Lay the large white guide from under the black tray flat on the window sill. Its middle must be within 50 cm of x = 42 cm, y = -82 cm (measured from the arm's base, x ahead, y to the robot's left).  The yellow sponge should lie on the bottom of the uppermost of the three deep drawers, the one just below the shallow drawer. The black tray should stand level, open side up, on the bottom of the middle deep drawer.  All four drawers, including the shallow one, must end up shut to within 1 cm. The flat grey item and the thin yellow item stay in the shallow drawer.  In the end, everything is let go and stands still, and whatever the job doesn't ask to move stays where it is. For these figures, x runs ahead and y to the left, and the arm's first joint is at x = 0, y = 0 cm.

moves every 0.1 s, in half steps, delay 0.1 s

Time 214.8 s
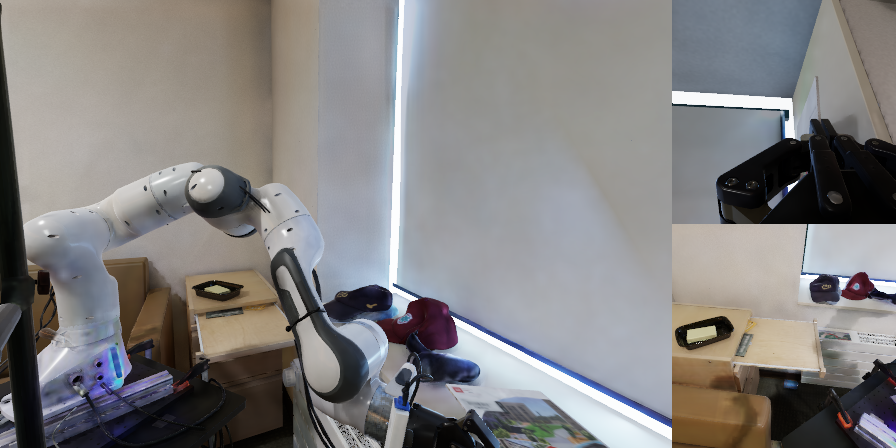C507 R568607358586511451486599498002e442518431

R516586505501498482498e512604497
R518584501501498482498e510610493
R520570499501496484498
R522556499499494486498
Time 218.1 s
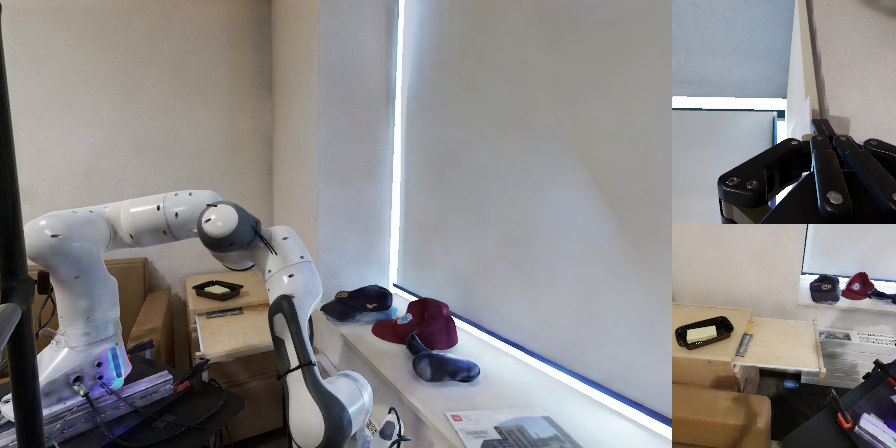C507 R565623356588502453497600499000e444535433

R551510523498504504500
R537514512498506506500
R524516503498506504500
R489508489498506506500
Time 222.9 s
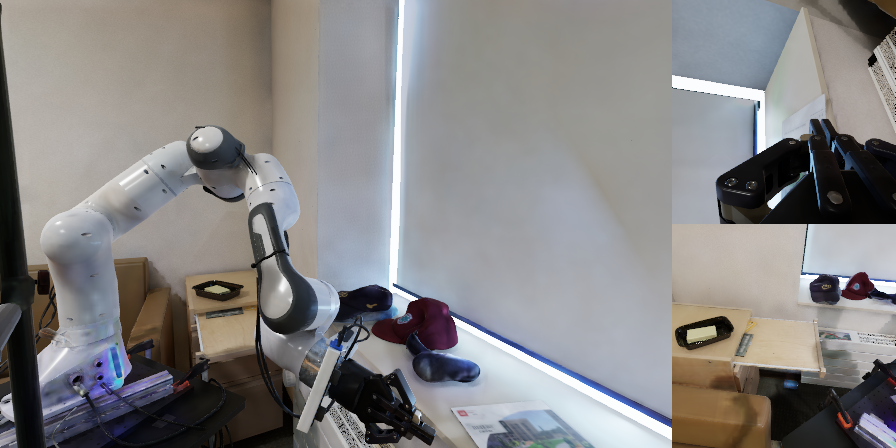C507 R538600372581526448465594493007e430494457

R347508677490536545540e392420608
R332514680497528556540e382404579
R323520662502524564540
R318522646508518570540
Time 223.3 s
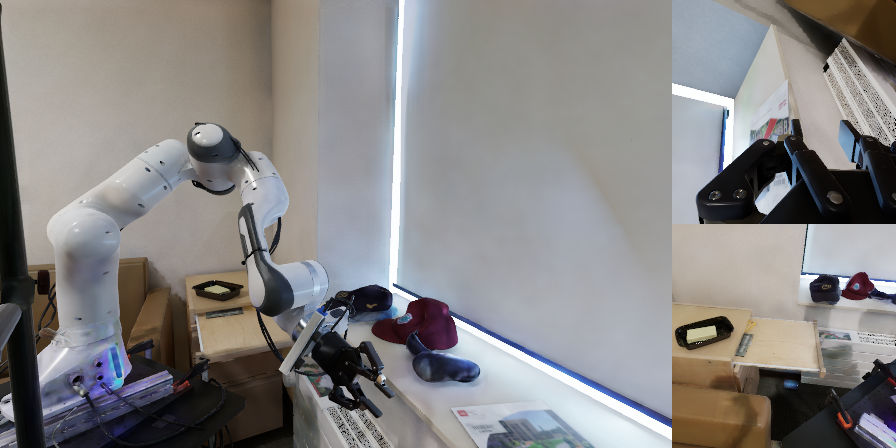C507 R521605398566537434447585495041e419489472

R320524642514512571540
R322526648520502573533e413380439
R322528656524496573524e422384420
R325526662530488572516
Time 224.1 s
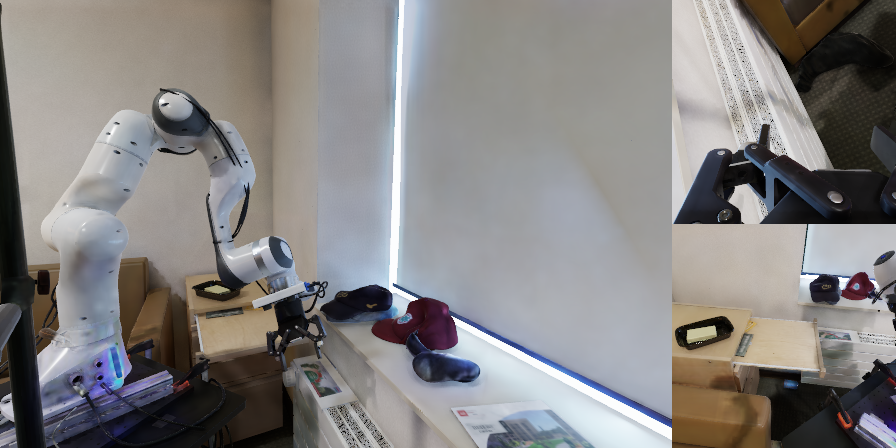C507 R477618450527582449405530499086e399467466

R340498659539464558500
R347494661543458552500
R351492664547452546500
R361492666552448537500
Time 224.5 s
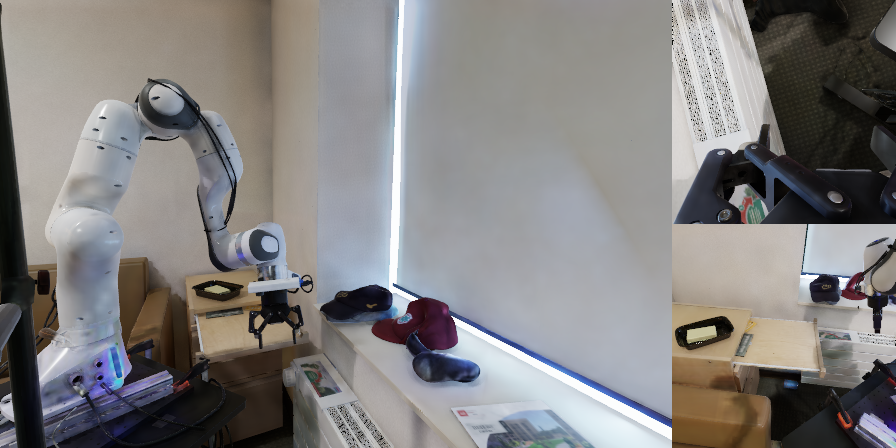C507 R457619477511595470402505483086e395462460

R369496663554444531500
R391532634545454522500
R414568605535464512500
R438604566520478507500
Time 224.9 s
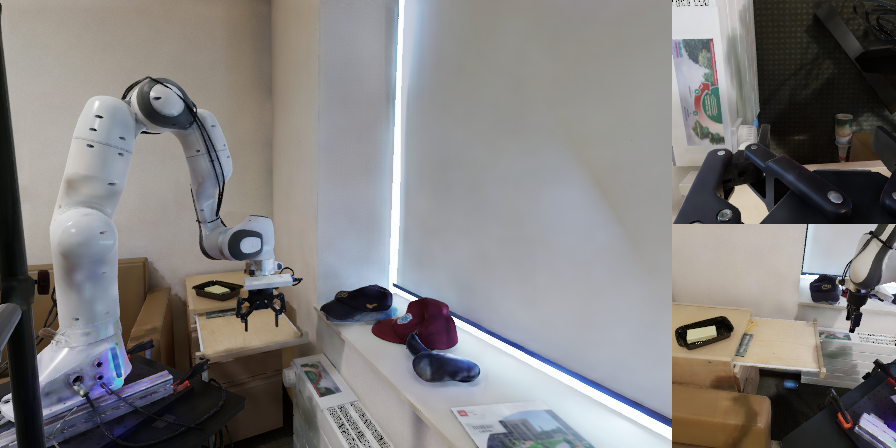C507 R442620500503600493408500461086e393462460

R454632543510488505500
R466646530504496506500
R478652529
R480636537
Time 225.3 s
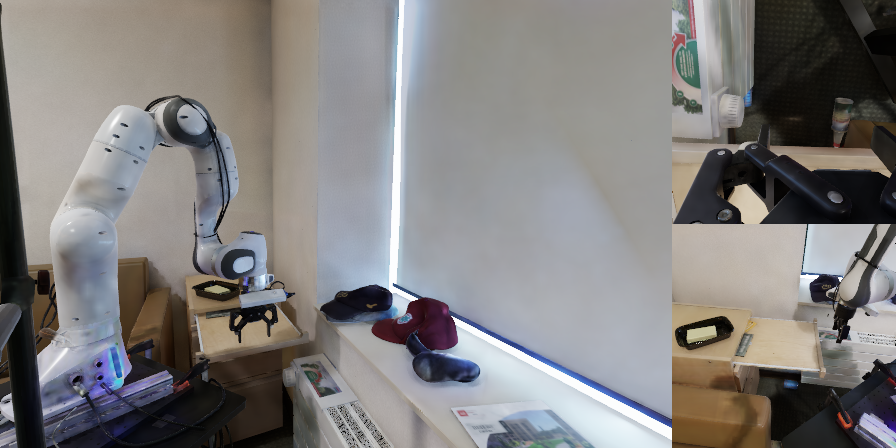C507 R435635508501600500411501455086e401470468

R482618541
R480582543
R480550543500502498500
R480528543
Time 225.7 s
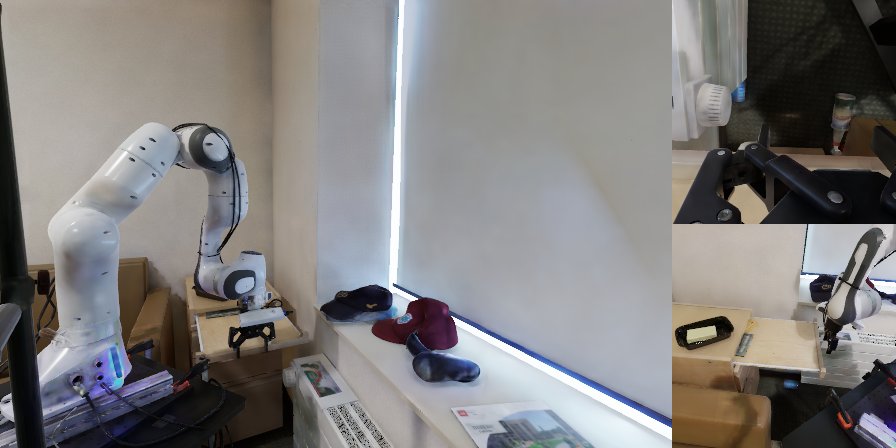C507 R431651516498600501412499453086e407483479

R480514539
R465512554502504498500
R450512573504504500500
R431512600506504502500
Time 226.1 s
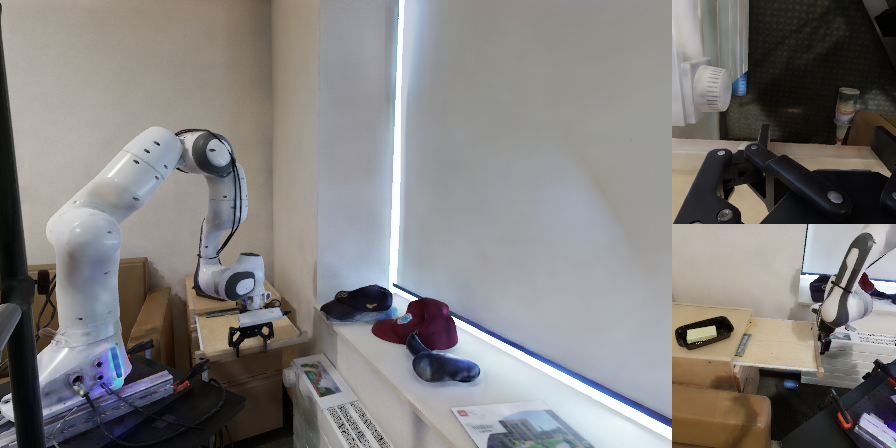C507 R429652521499600502411500454086e406485483

R414512619508502504500
R405512627508502506500
R399514630508502506500
R399516626506502506500
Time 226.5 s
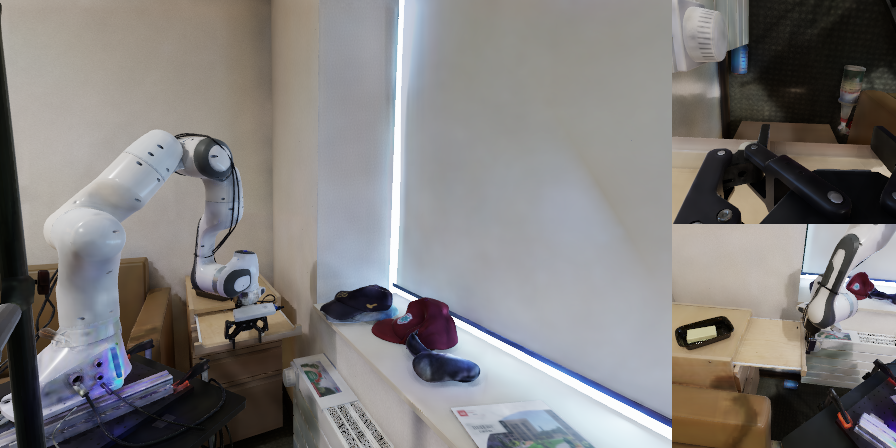C507 R420652537498600507411502454086e403488488

R401518622506502506500
R400518620504502506500
R402520618504502506500
R402520618504502508500
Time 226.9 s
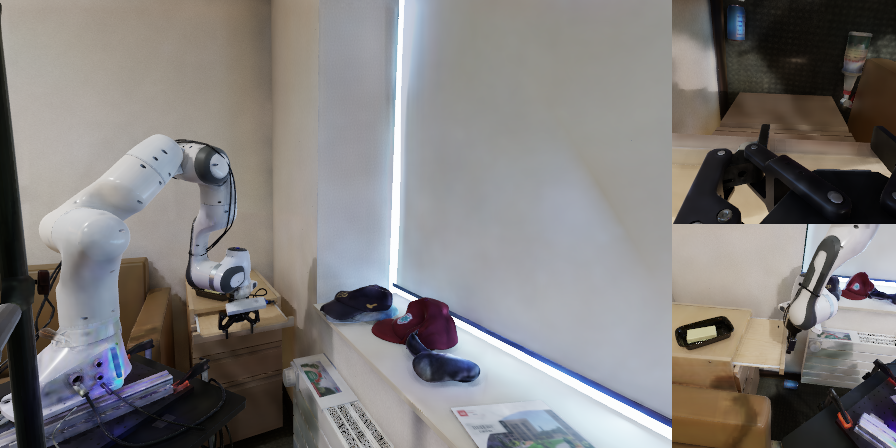C507 R408652556496599513411502454086e398491494

R400522618504502508500
R400522620504502508500
R400524620504502506500
R408524609504502506500
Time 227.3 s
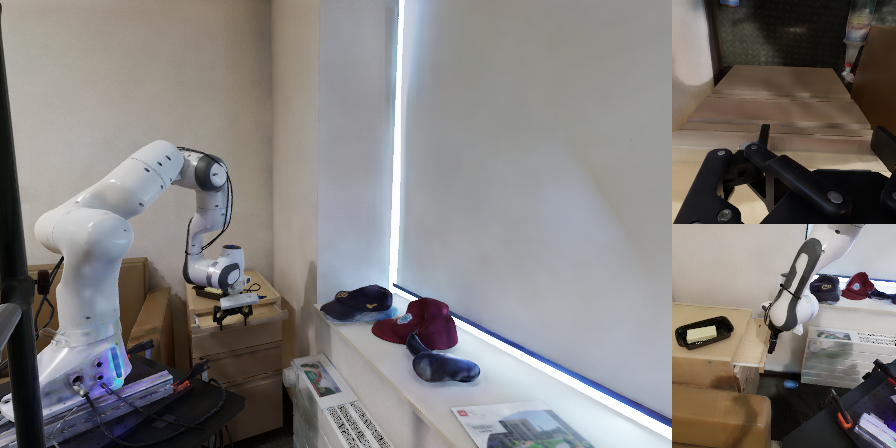C507 R396652573494598517411502455086e393496499

R417524597502502506500
R434524572
R449524553498502504500
R460522538
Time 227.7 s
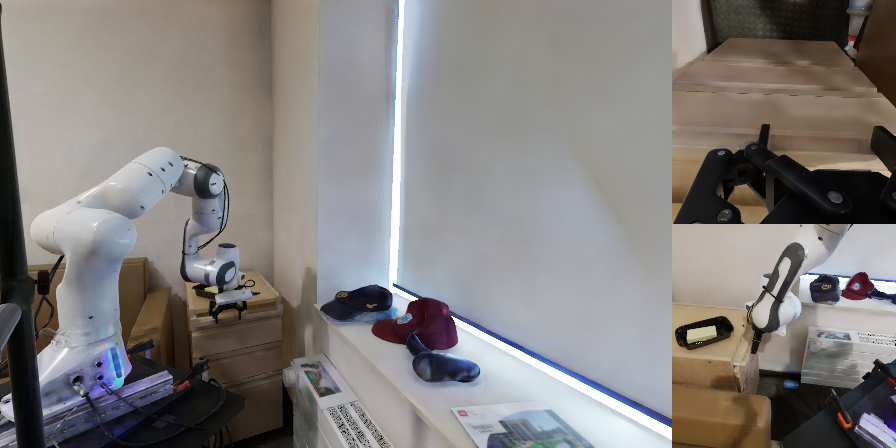C507 R387652588492597521411502455086e389501503

R464522532498502502500
R464520530
R464520532498500502500
R462520534
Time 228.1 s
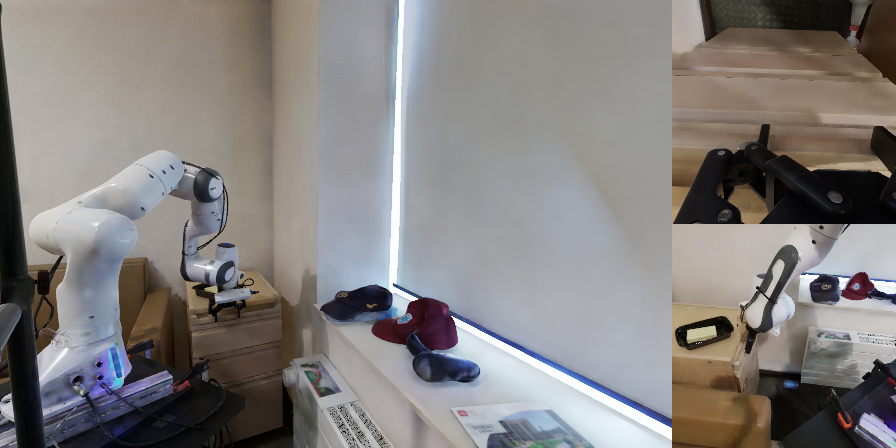C507 R384653593491597522411502455086e387504505

R462520534498502504500
R465518526
R465516526
R473510491
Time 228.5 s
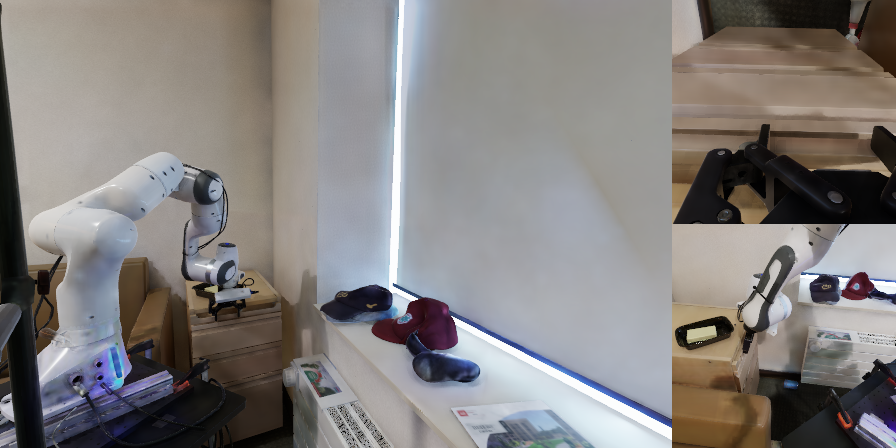C507 R384653595491597521410501456086e387505506

R484506459
R472504425504506502500
R462502392508514502500
R431504372510530499500
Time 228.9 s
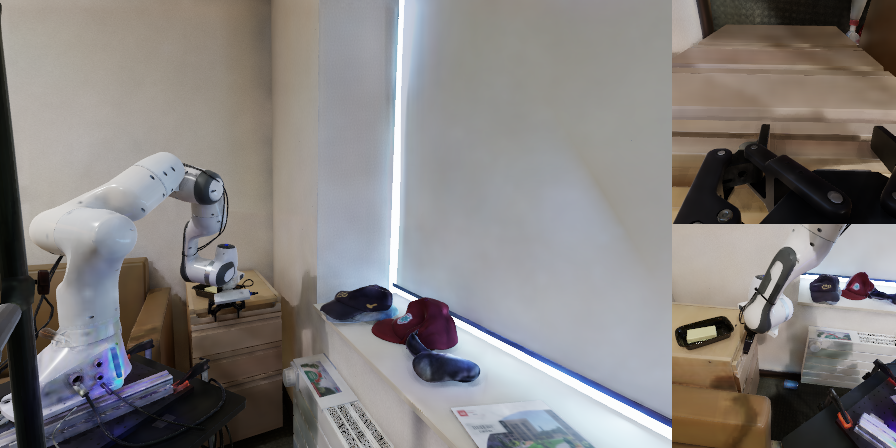C507 R383654593491597524410502457086e386505506

R407502367512544497500
R391500368514554495500
R385496374514556493500
R421490402510542491500
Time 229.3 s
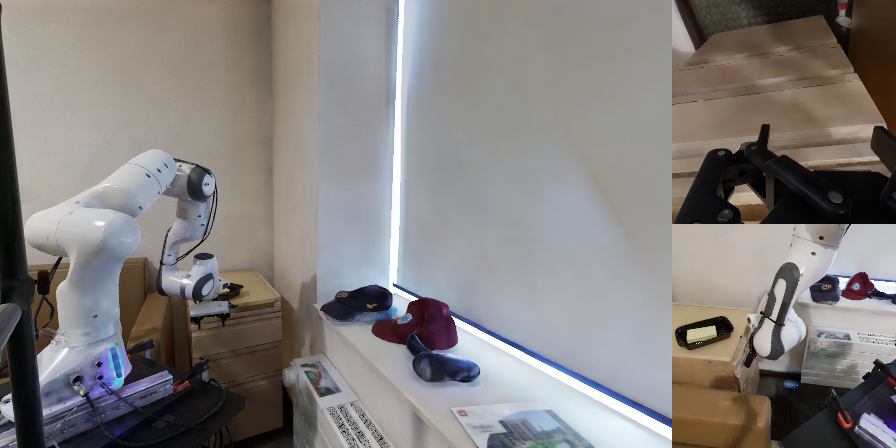C507 R370657579494594534403502476086e378503507

R466486432504524492500
R508482460500514492500e467478492
R537480474498510494500
R539482478498506494500
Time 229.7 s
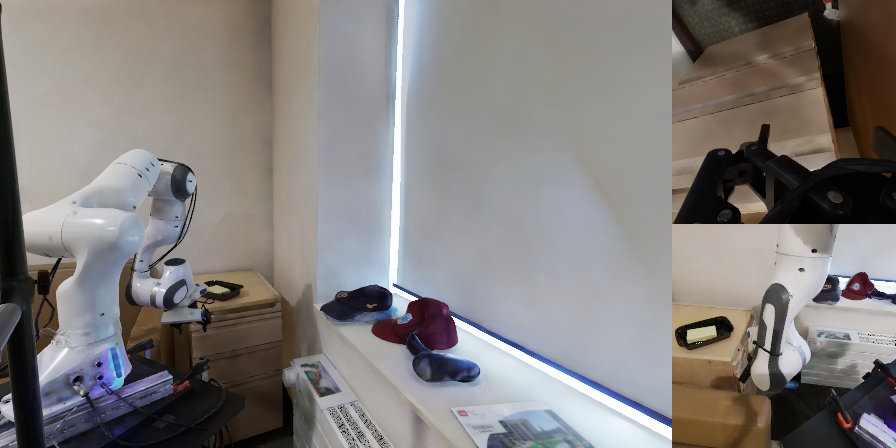C507 R359657572500593537401504489086e363503509

R525486477
R509492473
R497494478
R491498486
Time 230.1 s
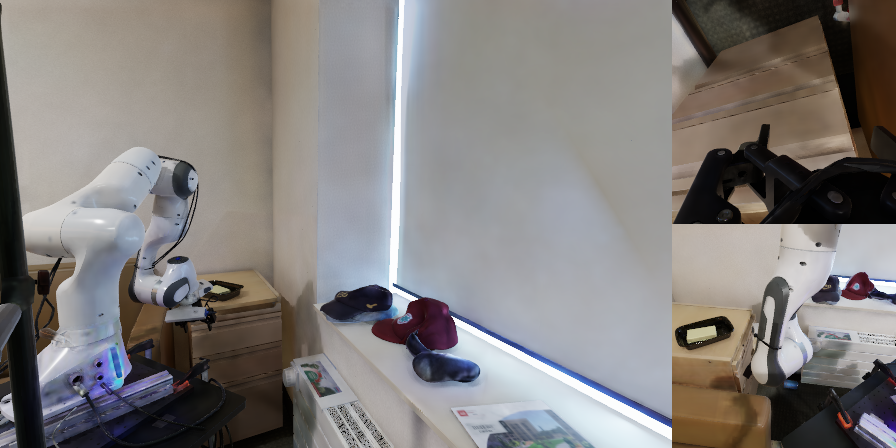C507 R364655569503593536401506491086e365500508

R494498496
hold
R500502506
R500502506
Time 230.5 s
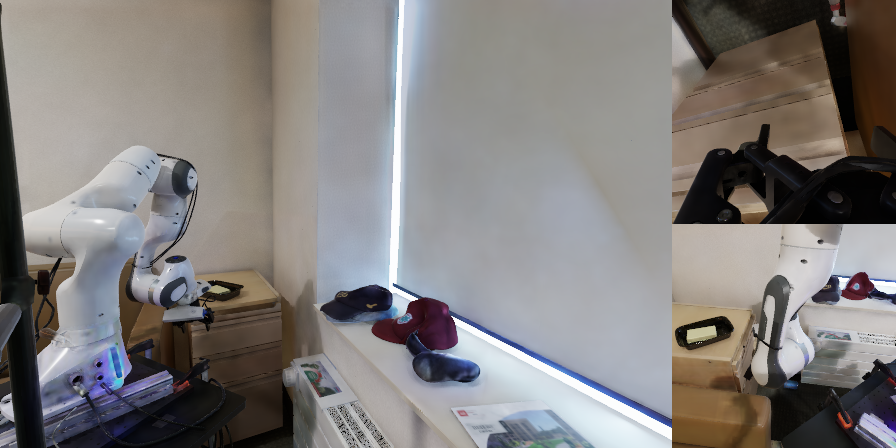C507 R363655568502593536401506491086e365500508

R500502504
R500502504
R500502504
R500504504
R502504504
R502504504
R504504504
R504504504
R502504504
R502504502
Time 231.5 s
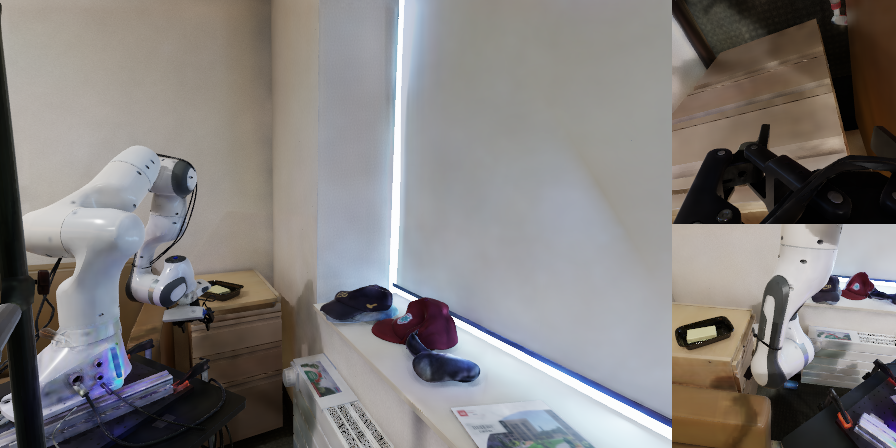C507 R363654569503593536401506491086e364500508

R500504502
R500504500
R498504500
R495528512502500500500
R493550526504500500500
R490552539
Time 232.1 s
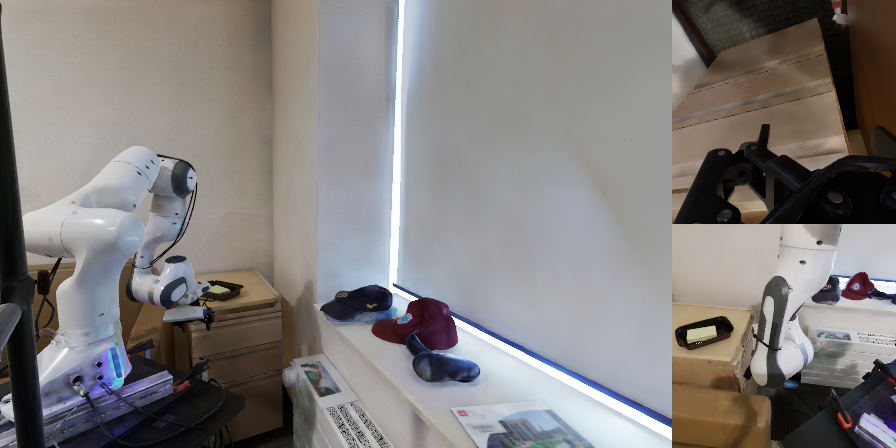C507 R362655569503593537401507491086e364501508

R486548545
R487534547
R484520545
R484510541
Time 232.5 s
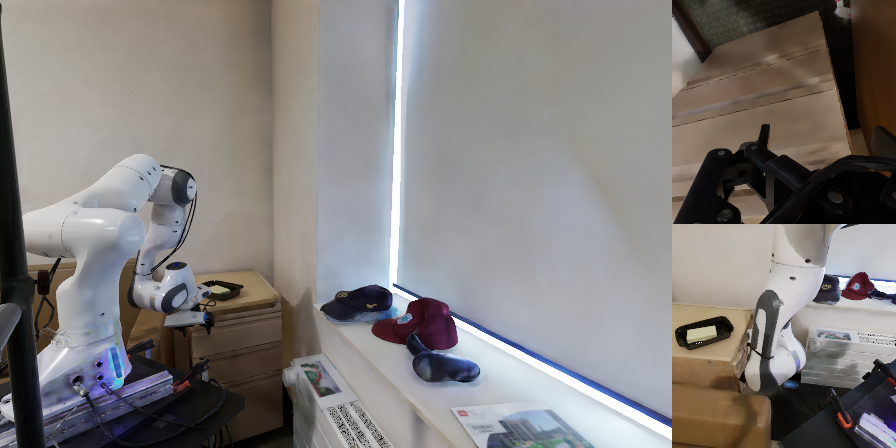C507 R361662576503592539401508490086e362508511

R486508537
R489506525
R495506514
R513506511
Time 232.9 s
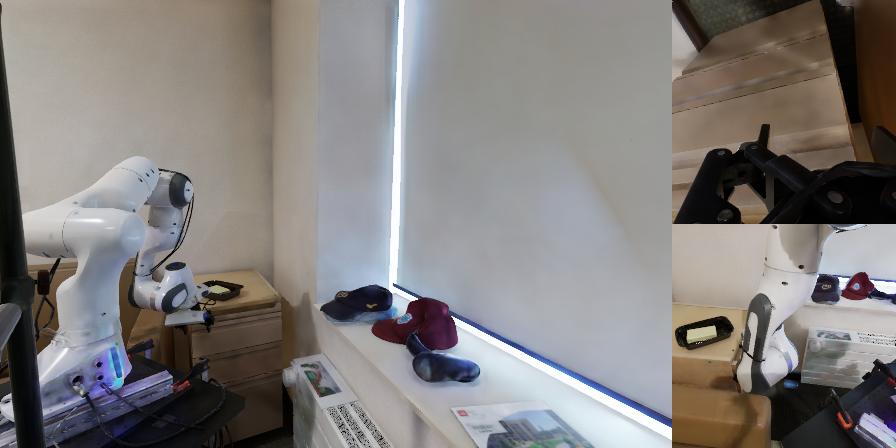C507 R359662581503592540401508490086e360510511

R529506512
R541506516
R547504517
R549504519
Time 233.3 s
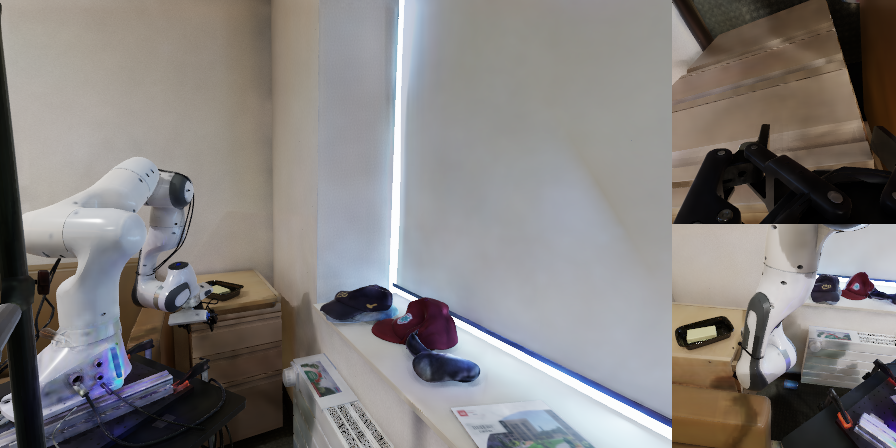C507 R362662582504592540401508491086e360510511

R557502525
R557500523
R557500523
R565496508
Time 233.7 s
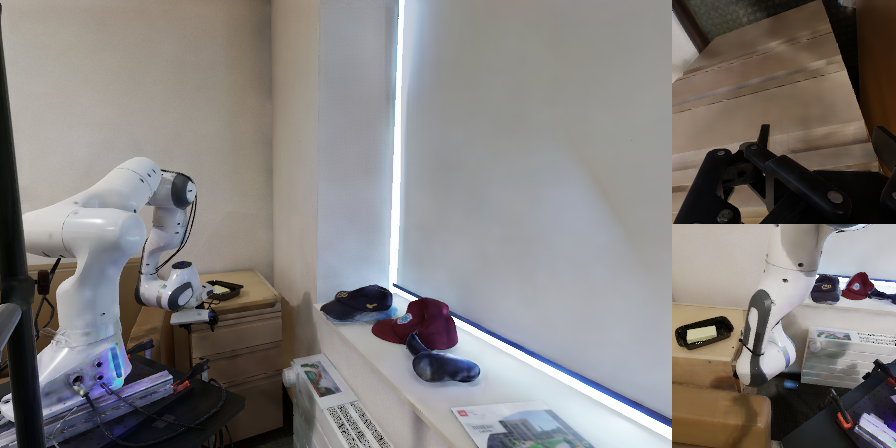C507 R362662582502593538401507490086e362510511

R572494496500504498500
R579492480
R586490465498504496500
R599488442496504494500
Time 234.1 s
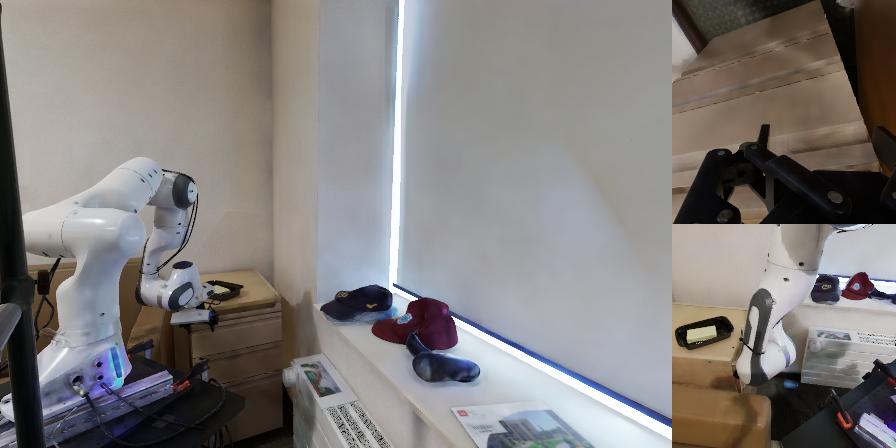C507 R362662582502593538401506490086e363510511

R608488422492504492500
R615486406489504491500
R621484397489504491500
R622484393487504489500
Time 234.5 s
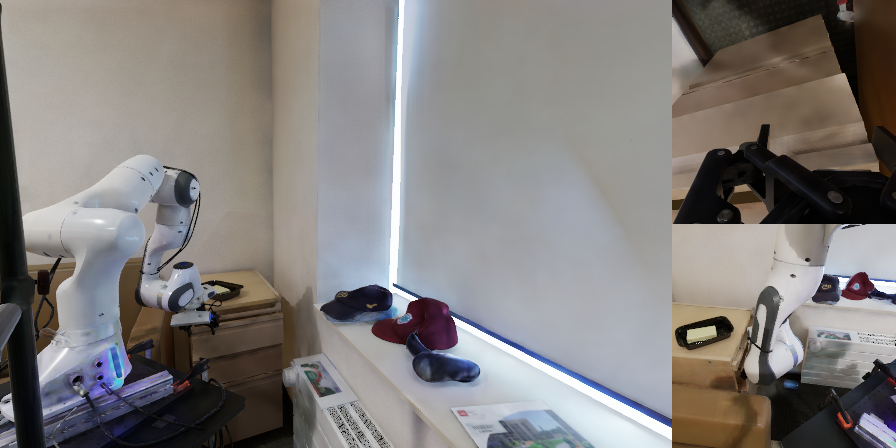C507 R366662573503594534401506490086e366507510

R622482393487504489500
R622480393487504489500
R622480395487504489500
R621478397489502489500
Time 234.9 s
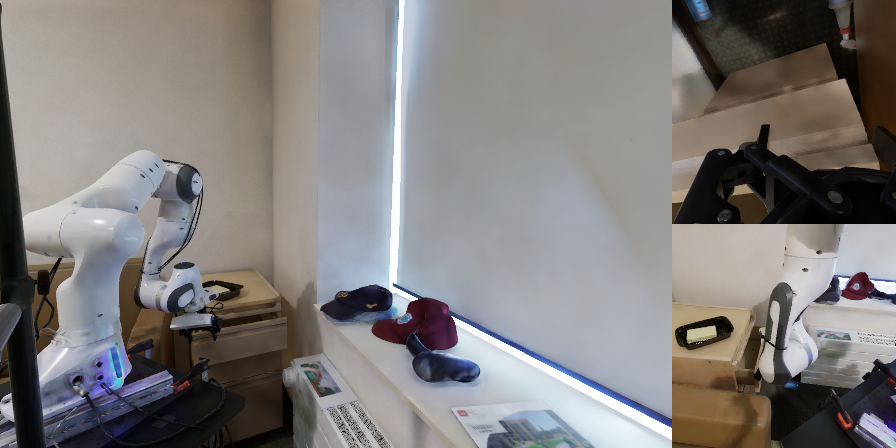C507 R372662561505596529401508490086e369503509

R621478397489502489500
R621476399489502487500
R619476401489504487500
R619476403489504489500
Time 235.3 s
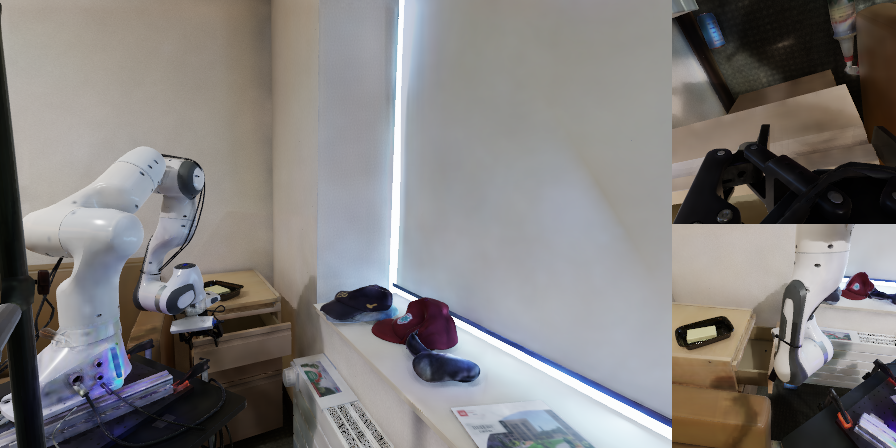C507 R379662548507597522401510490086e371500507

R617474405491504488500
R604476432495504490500
R592476457500502492500
R543476472502502492500
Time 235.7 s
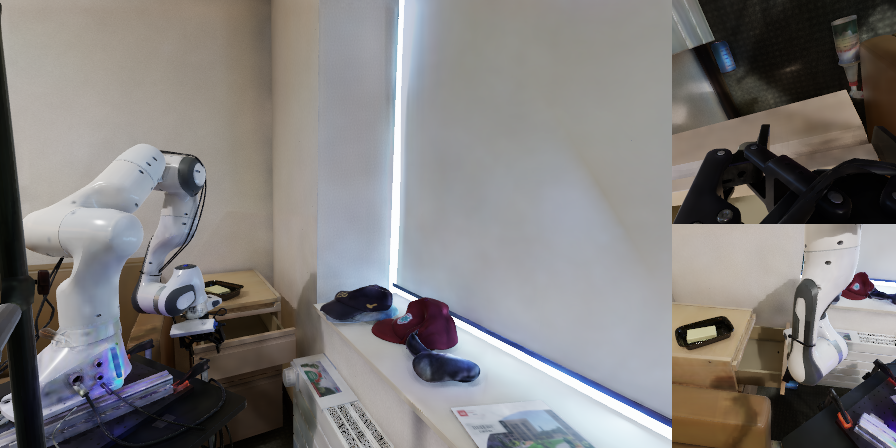C507 R385662535510598516401512489086e373498506

R499474476504502494500e470484496
R479436487498492496500
R466398496492484500500
R459358520486474505500
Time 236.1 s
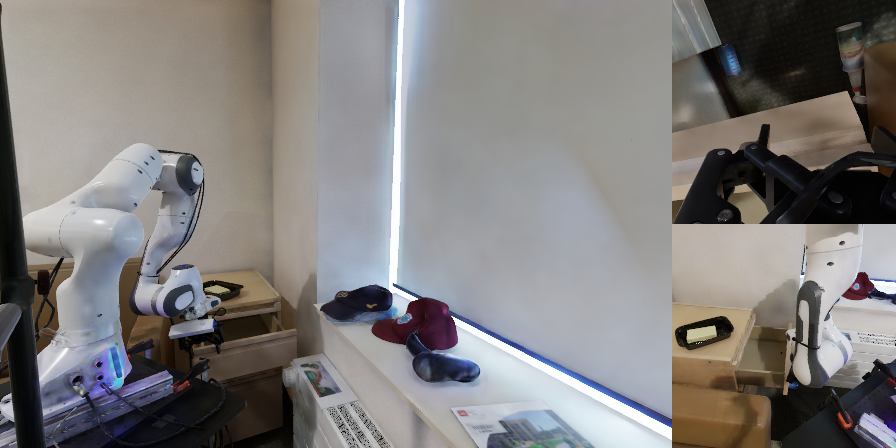C507 R385660533512598516402514487086e370495505

R460330538481466511500
R466330572483460511500
R471344596487458511500
R476376617490458509500
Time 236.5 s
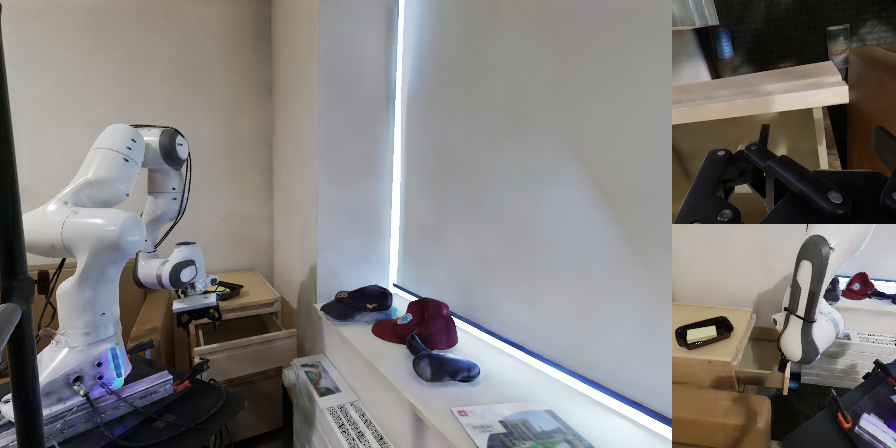C507 R379639546506599512405509470086e364479494

R479406633492456508500
R482430643494456506500
R482442651494458506500
R483448657496458506500
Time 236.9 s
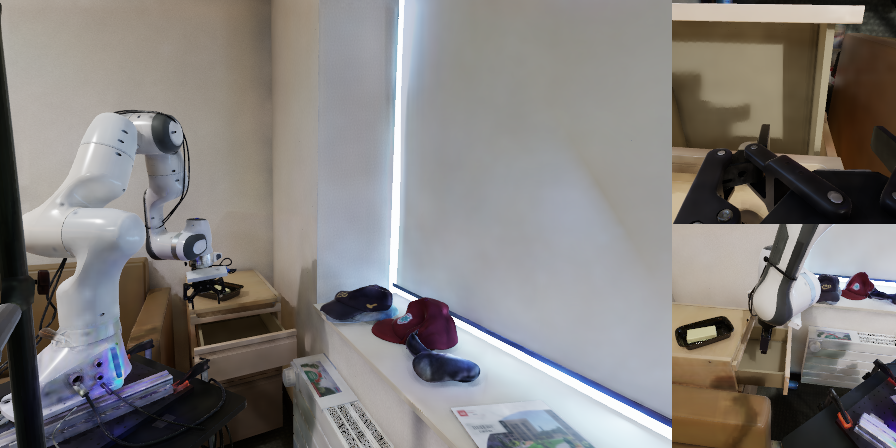C507 R375626565501599512412507454086e365472488

R483452663496458506500
R483458667496458506500
R485460671494458506500
R487464673494460506500
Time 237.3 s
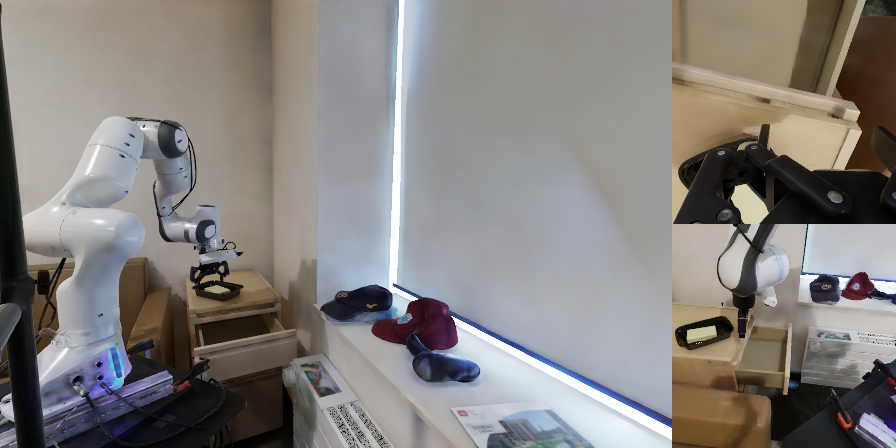C507 R369615592495599512424504436086e367477493

R490466675496460506500
R485484669496466506500
R481502661496472504500
R476530648496482502500
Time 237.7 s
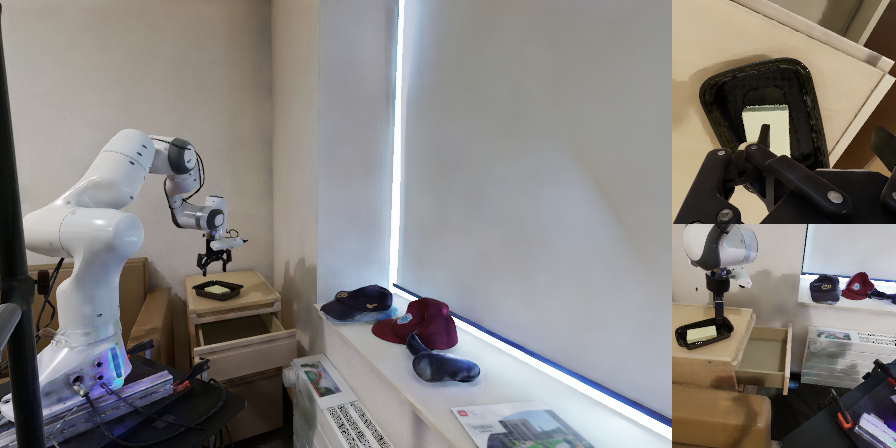C507 R365608613491599511434502425086e368487500

R472552638496490500500
R483550599498494498500
R498538566
R514518537
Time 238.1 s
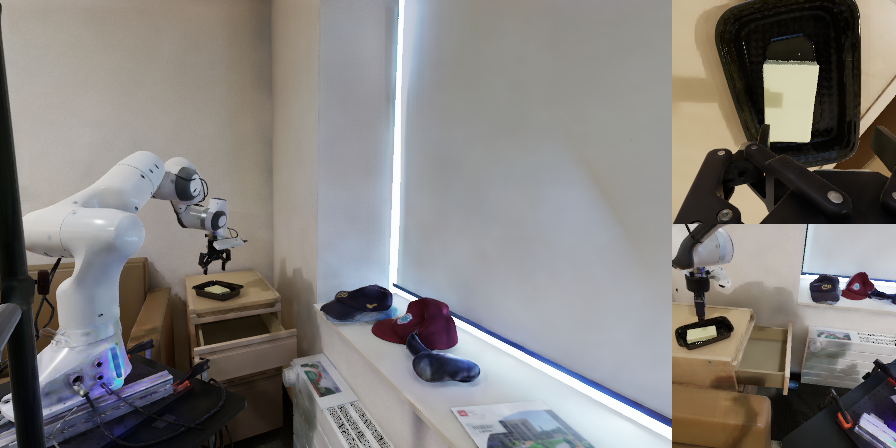C507 R358614630488599510440500420086e367506510

R525502517
R528492506
R522490505
R514494501
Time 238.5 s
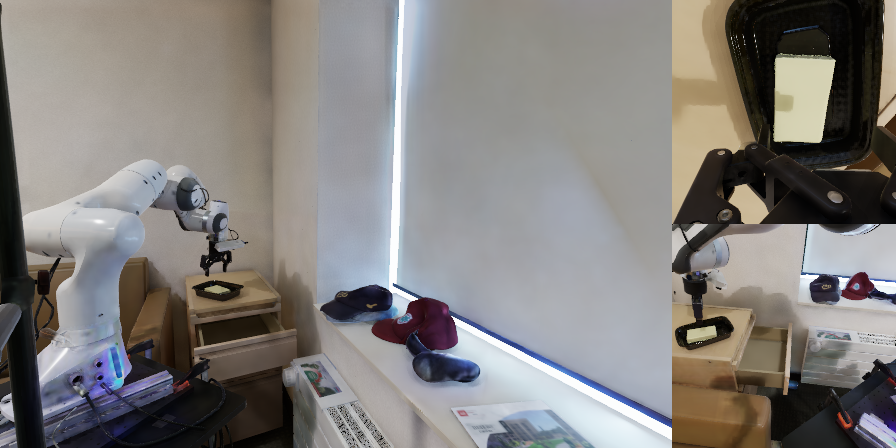C507 R360615632490599509440501420086e367512512

R504498500
R496504498
R494504496
R494504496
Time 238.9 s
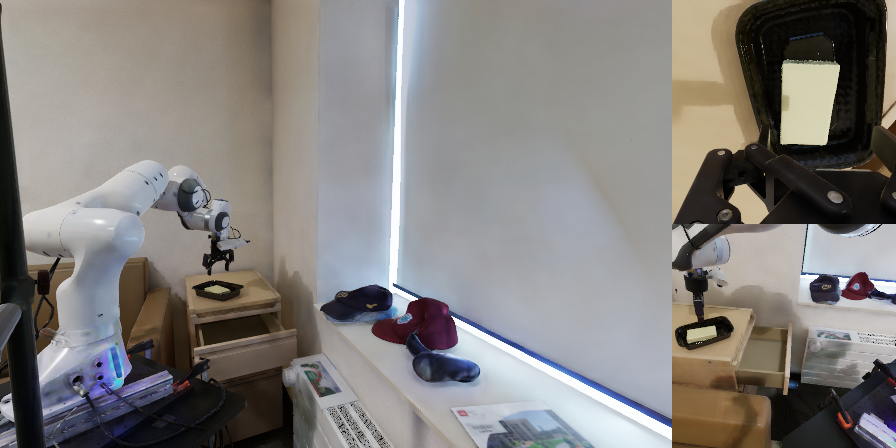C507 R361614633490599509439501421086e367513512

hold
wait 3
R502528502
R502560506
R501586510
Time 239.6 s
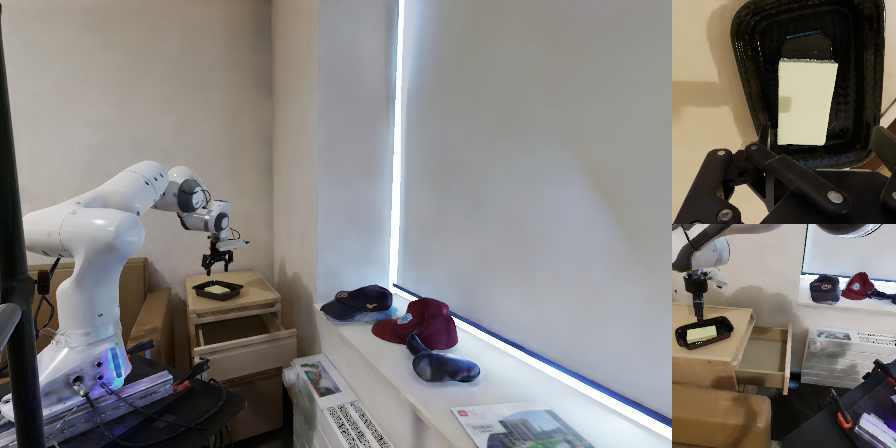C507 R361616632489599508439500421086e367514512

R501602518
R501596522
R499582526506500500500
R497566526506498500500
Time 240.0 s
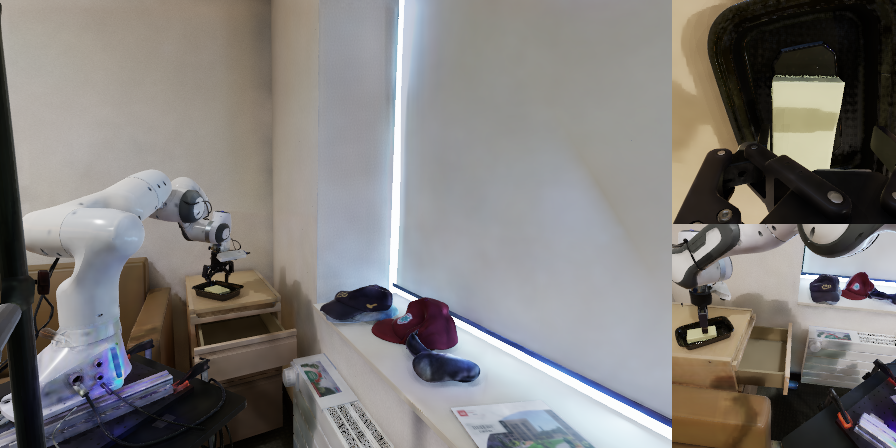C507 R361629631489599506438498421086e367522513

R495554526508498500500
R493534524508496498500
R493518522506496498500
R493506520506496498460
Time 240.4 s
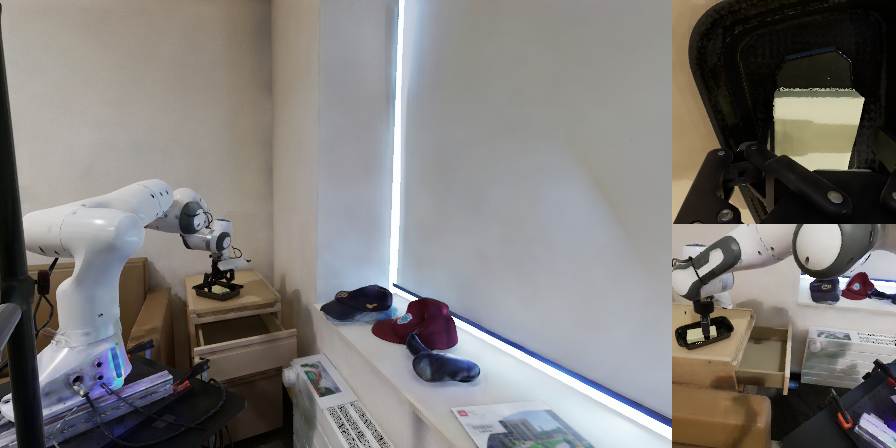C507 R361637631489599506438498422086e367531514

R493502518506496498460
R495500514504496498460
R495502512504496498460
R497502510504496498460
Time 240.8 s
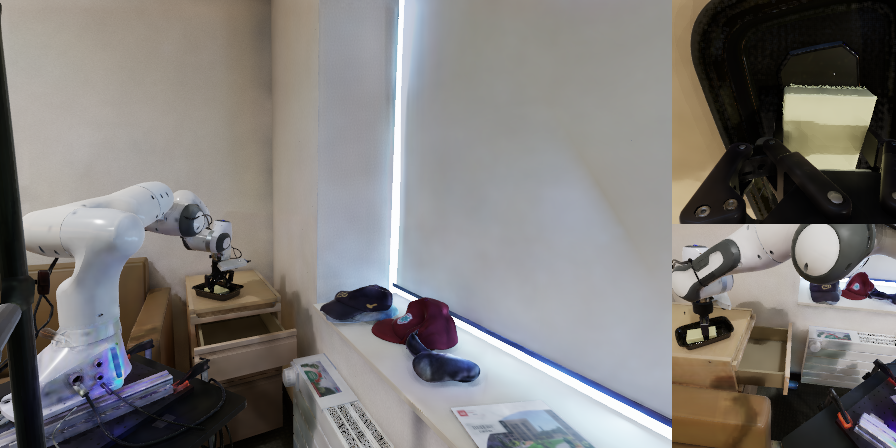C507 R361637633489599508438499422061e367532514

R494504508502496498460
R496504506502496498460
R498504506502496498460
R502470496
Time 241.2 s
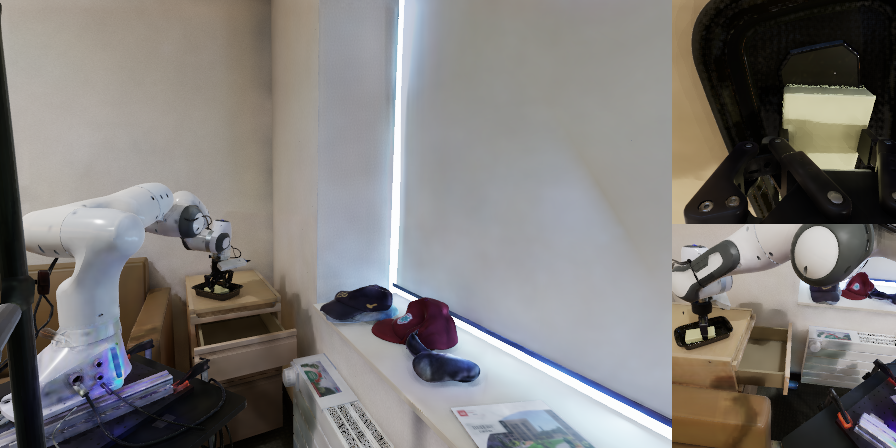C507 R360637634489599508438500421057e366533514

R503436490
R505402484
R505376476
R506396470
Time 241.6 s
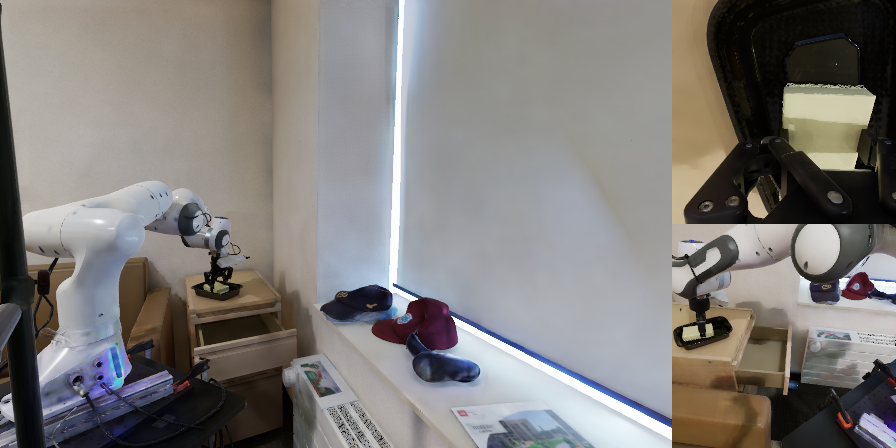C507 R360632636489599510439502421057e366530514

R508430464
R510466457494502500490
R510490457492502500490
R510496463494502502490
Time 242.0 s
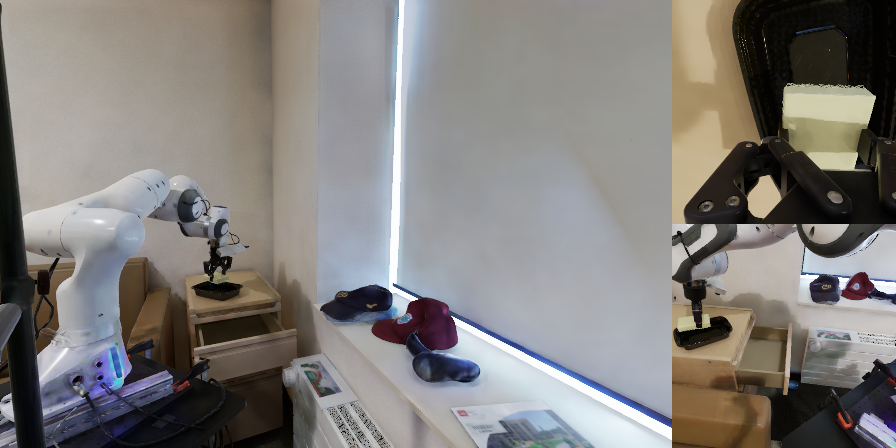C507 R360621636490599511440503420057e366521513

R508492469
R507490474
R498496472
R490508468494500502490
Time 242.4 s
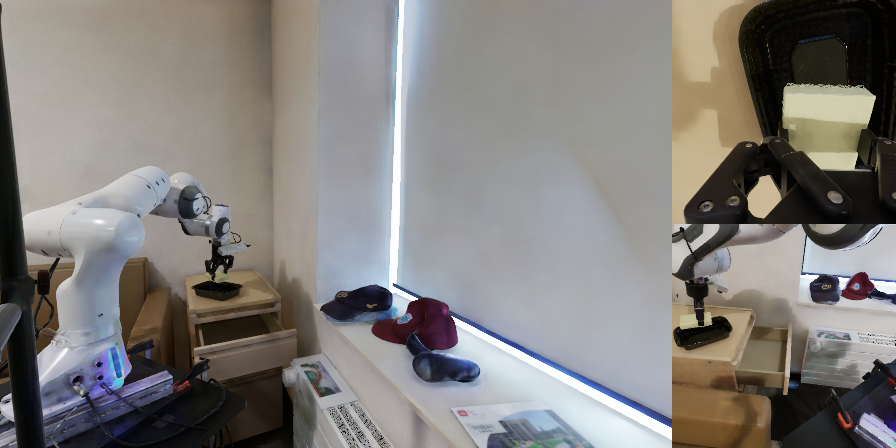C507 R362619635491599512439504421057e367518513

R486524469492500502490
R487532475492500502490
R489530485
R494518496
